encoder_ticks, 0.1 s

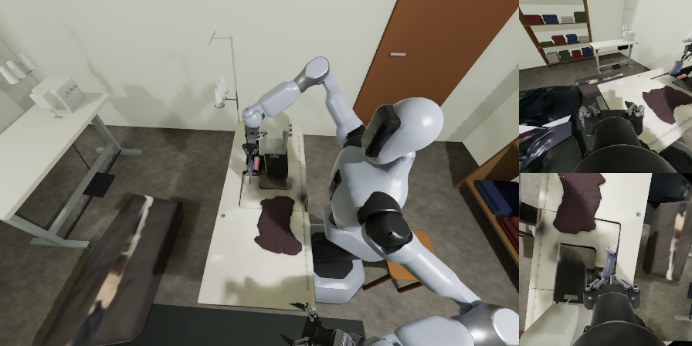R joints -108 -44 58 93 41 -12 -59, 491 -309 196, 8 8 -99, 99 14 9, 9. L joints 134 -53 -110 -123 -51 34 49, 294 448 286, 74 -30 -60, -37 -93 1, 90. Camera 378 507 1152, 4 -60 -80, -100 -7 0
814,1545,2703,3110,2509,1912,1379,9,3567,1450,795,643,1468,2439,2610,90

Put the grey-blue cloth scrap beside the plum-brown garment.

813,1544,2717,3130,2511,1918,1398,0,3567,1450,795,643,1468,2439,2610,90
